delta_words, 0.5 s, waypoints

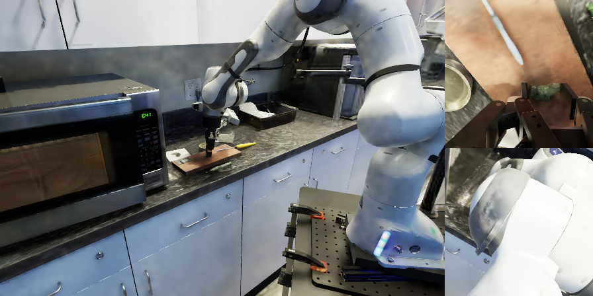R -63 457 972, -12 99 -3, 13 -1 -99, 40. Camera 496, 0 41 91, 100 1 0

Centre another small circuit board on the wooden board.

R right 2 down 7 away 3 tipaway 1 tipleft 1 close 40
